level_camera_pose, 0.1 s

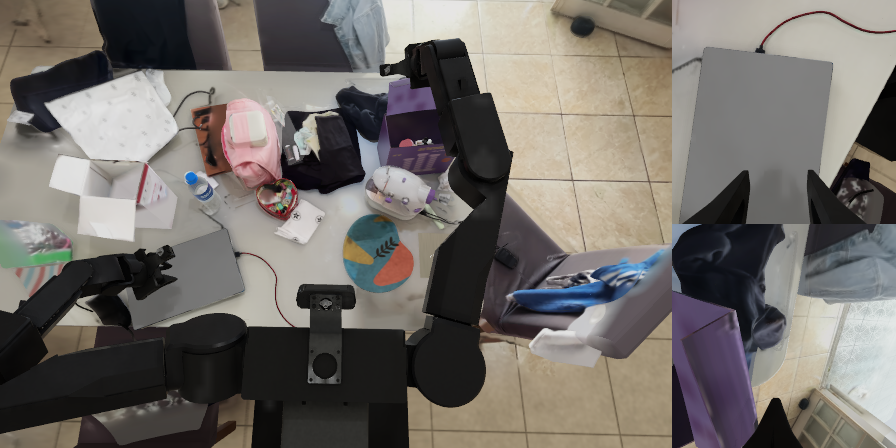R 200 852 716, -9 84 53, -13 -54 83, 0. L -410 962 199, 38 90 20, 48 -1 -88, 34. Camera 1172, 0 95 32, 100 0 0
R550713429491584553487446583000 L398740300538590520548499412034

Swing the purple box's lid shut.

R551719431493584554488446583000 L398740300538590520548500412034
